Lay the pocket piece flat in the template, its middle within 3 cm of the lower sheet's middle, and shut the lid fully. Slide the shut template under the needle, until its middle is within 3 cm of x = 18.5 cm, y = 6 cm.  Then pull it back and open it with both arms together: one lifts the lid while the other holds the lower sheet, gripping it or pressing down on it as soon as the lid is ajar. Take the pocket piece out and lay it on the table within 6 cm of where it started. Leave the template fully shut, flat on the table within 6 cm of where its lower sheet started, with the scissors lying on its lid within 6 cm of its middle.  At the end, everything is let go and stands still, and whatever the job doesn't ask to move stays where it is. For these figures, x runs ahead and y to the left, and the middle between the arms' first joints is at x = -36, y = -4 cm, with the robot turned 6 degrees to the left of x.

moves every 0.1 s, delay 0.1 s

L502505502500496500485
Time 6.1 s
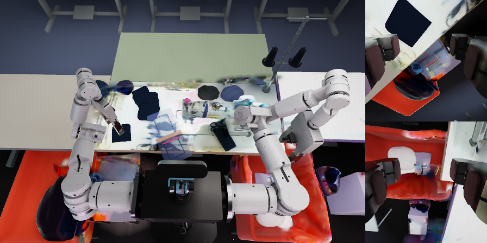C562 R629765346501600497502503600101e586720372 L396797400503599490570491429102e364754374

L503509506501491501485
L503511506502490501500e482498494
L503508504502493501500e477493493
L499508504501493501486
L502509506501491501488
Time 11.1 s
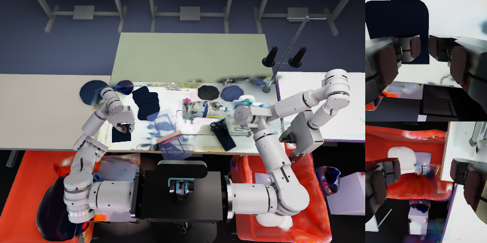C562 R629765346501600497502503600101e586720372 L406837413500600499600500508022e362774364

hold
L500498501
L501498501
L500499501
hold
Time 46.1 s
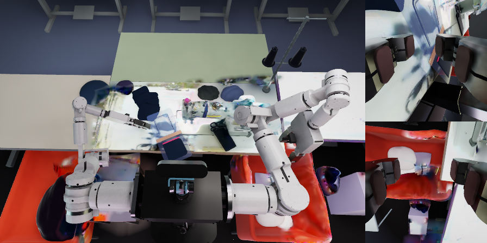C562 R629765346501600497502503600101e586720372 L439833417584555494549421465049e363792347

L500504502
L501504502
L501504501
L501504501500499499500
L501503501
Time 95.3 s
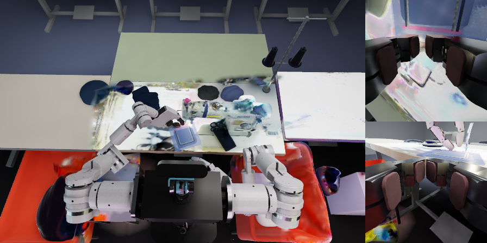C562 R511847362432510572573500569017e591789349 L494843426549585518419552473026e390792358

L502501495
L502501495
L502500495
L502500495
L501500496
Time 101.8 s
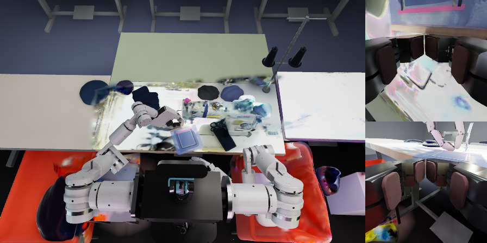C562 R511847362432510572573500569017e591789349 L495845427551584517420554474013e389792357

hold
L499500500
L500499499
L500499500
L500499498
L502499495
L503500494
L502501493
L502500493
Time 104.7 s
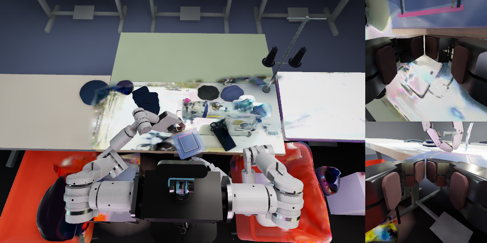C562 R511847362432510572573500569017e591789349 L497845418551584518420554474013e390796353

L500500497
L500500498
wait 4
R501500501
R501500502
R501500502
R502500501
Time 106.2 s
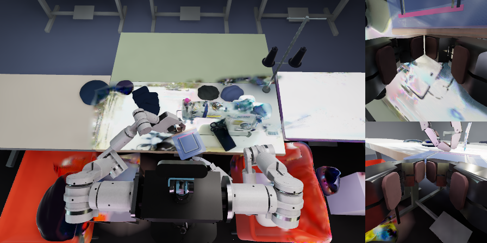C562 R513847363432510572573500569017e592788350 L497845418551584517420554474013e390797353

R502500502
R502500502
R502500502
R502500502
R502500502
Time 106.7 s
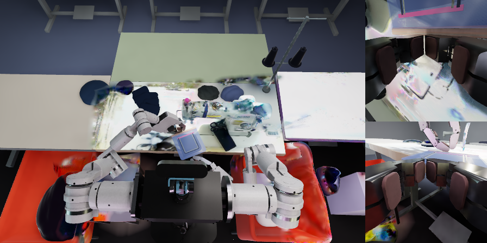C562 R514847364432509572573500569017e593788350 L497845418551584517420554474013e390797353

R502500502
hold
R500500502
R500500502
hold
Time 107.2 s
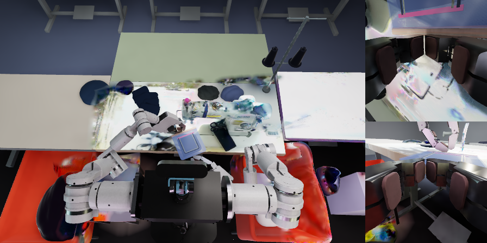C562 R514847365432509572573500569017e593787351 L497845418551584517420554474013e390797353

R500500502
R500500503
hold
R500500500
hold
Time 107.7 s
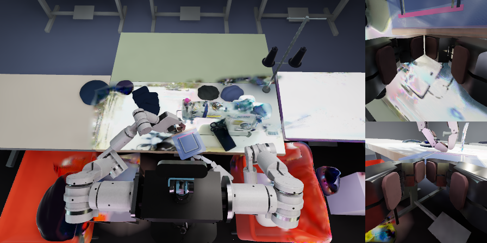C562 R514847365432509572573500569017e593787351 L497845418551584518420554474013e390796353

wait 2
R500499501 L501500499499501500500
R500498502
R496499501 L495500500499499503500
R493500500500499500500 L491500499498498505500
R491500499 L489500498498499505500
R489499499500498500500 L487500499498498505500
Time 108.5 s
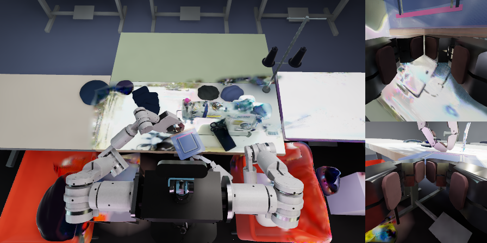C562 R512847365431510571572501570017e592786352 L494846417546587516418549471013e391794355

R490499499 L489500499498498505500
R490499500 L489500498498499505500
R489500499500499501500 L488499498498498504500
R489500499 L487500498498498504500
R492500499500499500500 L490500499499499503500
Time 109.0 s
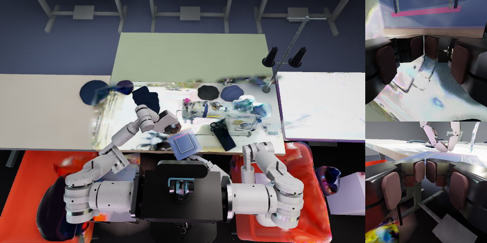C562 R506847365429509570570501571017e589785352 L486846416537592515415540466013e393791358

R491499499 L490500498498498503500
R490499499500498500500 L488500498498498504500
R489499499 L487500498498498504500
R492500500 L490500498498498503500
R491500500501499500500 L490500498499499503500
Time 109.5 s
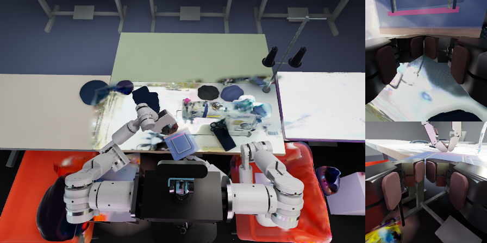C562 R502847364427509568568501573017e587784353 L480846416531594513414533462013e394789360

R490499499 L488500498499499503500
R490499499500499501500 L488500498498498503500
R491500499 L490500499498498503500
R492500499500499500500 L491499499498498503500
R493500500 L491500499499499502500
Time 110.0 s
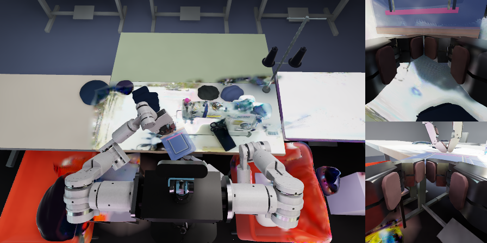C562 R497847364426509567567501574017e585783353 L474846415524596512414527458013e394787362

R493500500 L492500499499499502500
R494499499500499500500 L492500498
R495499499e504499502 L495499498499499502500
R495500500e505501501 L494500499
R498500501 L497500500
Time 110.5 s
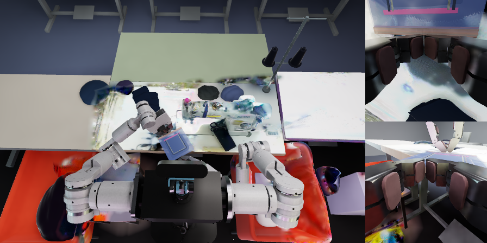C562 R493846364425509566566501575017e584783353 L470846414520597511413523456013e394786363

R498500500 L497500499499499501500
R497500500500499500500 L496500499
R496500500 L496500499
R497500500 L496500499499500501500
R497500500 L497500499
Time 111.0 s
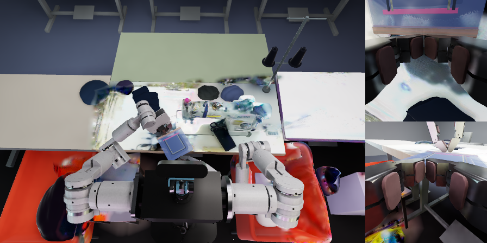C562 R492847364425509565565501576017e585783354 L468846414519598510413521455013e394786363

R497500500 L497500499499499501500
R498499500e506502500 L497500499
R498499500e507502501 L498499500
R499500500 L498500499
R499500500500499501500 L498500499499500501500
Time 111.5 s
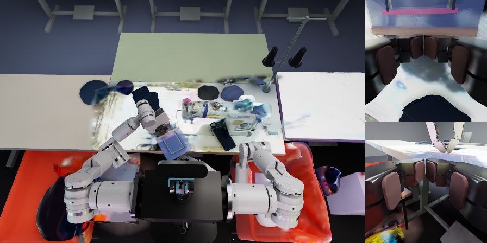C562 R491846364425509565566501576017e585783354 L466846414517598510413520454013e394785364

R498500500 L498500499
R498500500 L498500499
R498500500 L498500499
R498500500 L498500500499499501500
R498500500 L498500500
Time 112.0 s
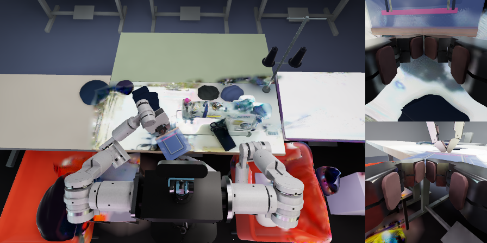C562 R490847364424508565565501576017e585783354 L465846414516598509414518453013e394785364

R498500500 L498499499
R498500500 L498500499
R498499500 L498500499
Re505501501 Le505501499
Re506501501 Le506501499
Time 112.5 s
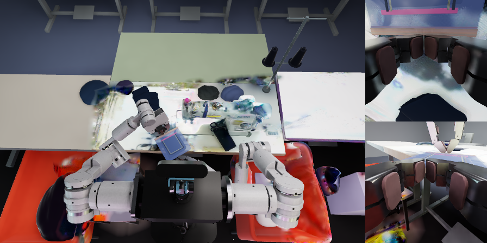C562 R489846365424508565565501576017e585783354 L464846414515598509414518453013e394785364

hold
hold
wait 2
R500500500501499499500
hold
hold
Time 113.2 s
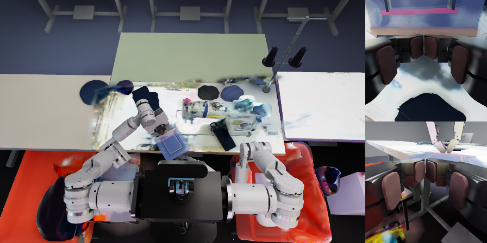C562 R489847364424508564565501576017e586783354 L464846413515598509414517453013e395785364

R500497500501500501500
R500495500
R500494501502500501500
R499494500502500502500
R499495500503499504500
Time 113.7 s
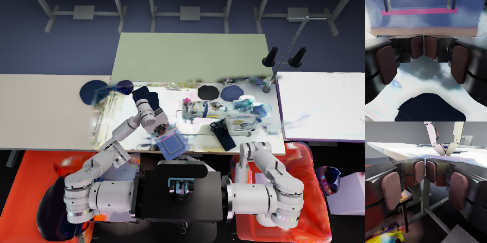C562 R489844364424505564565500576017e586784353 L464846413515598509414517453013e395785364

R500495501505499506500
R499495500506500507500
R499496499506500507500
R499496500506500507500
R499495500506500507500
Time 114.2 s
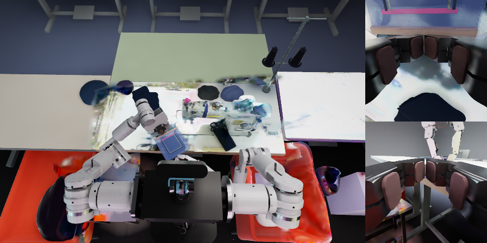C562 R488841365424488564564500577017e586791346 L464846414515598509414518452013e395785364

R499495500506499507500
R499495500505499507500
R499495501505500506500
R498495501505500505500
R498495500505500505500
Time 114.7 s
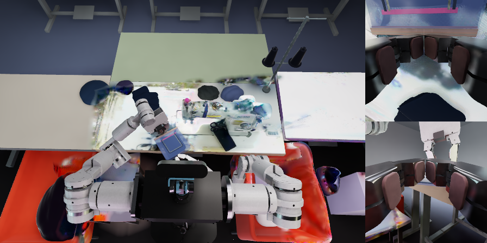C562 R488838365426472561564500577017e585798338 L464846414515598509414518452013e395785364

R499495500504500505500
R498494500503500504500
R498494502503500502500
R498494502502499502500
R498493502502499503500
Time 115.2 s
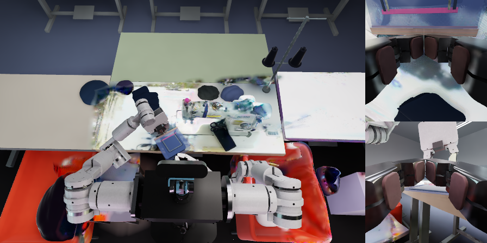C562 R488835366428464559564500577017e584802333 L464846414515598509414518452013e395785364

R498496501
hold
hold
R499499500
R500500500
R500500500
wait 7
L500500501
L500499501
L500499501
L490487499500499499500
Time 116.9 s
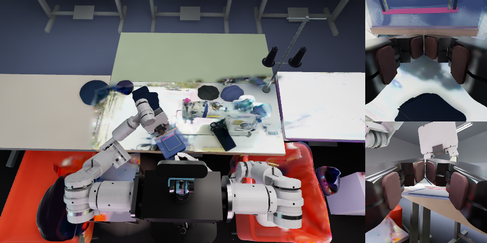C562 R487834366429462559563500577017e584802333 L464846414516598509414518453013e394785363

L480474496500499497500
L484481494498498494508
L489492493496497492508
L490495492495498491500
L492497494496499494500
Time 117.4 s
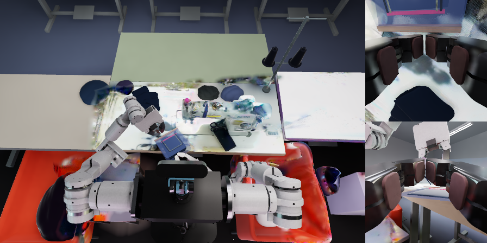C562 R487833366429461559563500577017e584802333 L458838410527596503418525449018e388787362

L492497494496498493508
L492496491496498490506
L490496491495498490500
L493497494496499493500
L493497495498499492509
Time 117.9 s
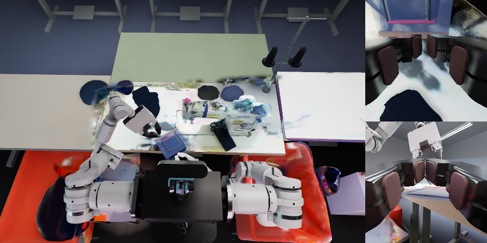C562 R487833366429461559563500577017e584802333 L454836406541591496423532445025e380791356

L491496492498499489507
L489496491497498489500e491514481
L492498494498498493500e498510487
L494498494499498492513
L493496491499498489507
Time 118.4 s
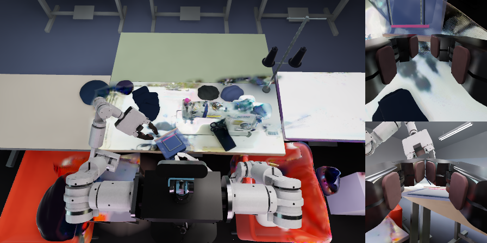C562 R487833366429461559563500577017e584802333 L450834401556582493431543442037e378797349

L491496490499497488500
L494497493499497492505
L495496494500497492511e538509494
L494495491501497489505e545509493
L496494491500495487500
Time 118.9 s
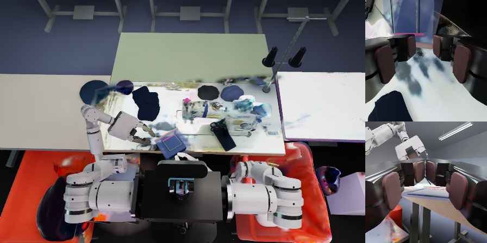C562 R487833366429461559563500577017e584802333 L445833396571570494442554439037e388803341

L496496494500497492505
L495498492501497492510e509505490
L495497489502496489508e512508485
L496496489501495488500
L499498488502496488506
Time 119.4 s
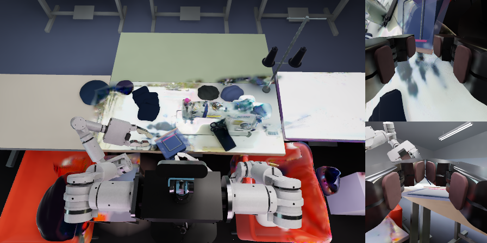C562 R487833366429461559563500577017e584802333 L443830392583555502458565436043e395807333

L502500487503497489507
L503501486502497490500
L504501489502498492500
L505503490503499494500
L508503489503500494500
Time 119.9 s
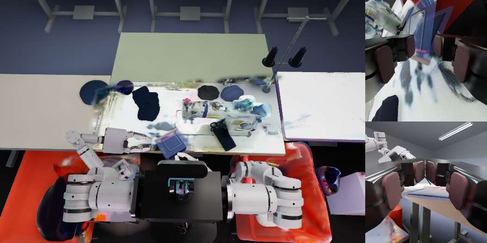C562 R487833366429461559563500577017e584802333 L445831385591540506472574439046e398812323

L509503489503500495505
L509502489504500495505
L509502489503501495500
L507502492502500496500
L507502493502500497500
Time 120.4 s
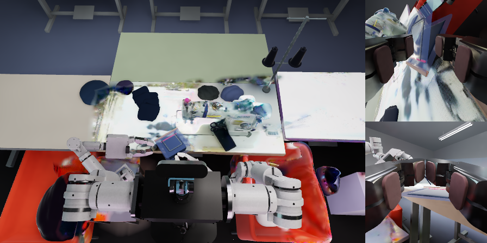C562 R487833366429461559563500577017e584802333 L449832379595531508478579443049e401814315

L508503491502501497500
L509503490503501497500
L509503490503500497500
L510502490502500497500
L510502490502501497500
